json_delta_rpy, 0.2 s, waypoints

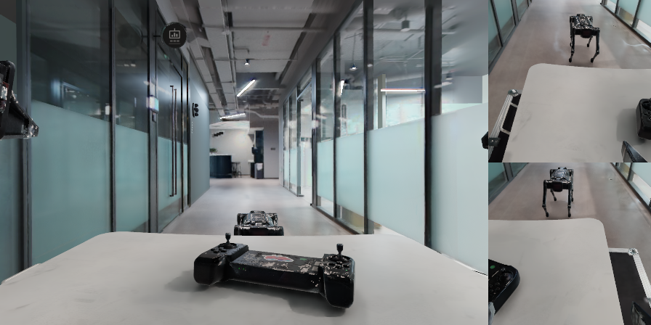R 254 -254 196, 96 3 -26, 4 -100 1, 88. L 267 257 205, 97 -7 -22, -7 -100 5, 88. Camera -23 7 182, 100 1 -2, 1 -100 0

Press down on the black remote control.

{"right": {"position": {"x": 7.3, "y": 15.0, "z": -3.6}, "rotation": {"roll": 1.7, "pitch": -0.1, "yaw": -1.5}}, "left": {"position": {"x": 15.1, "y": -21.8, "z": -3.8}, "rotation": {"roll": 0.3, "pitch": 4.5, "yaw": -2.5}}}
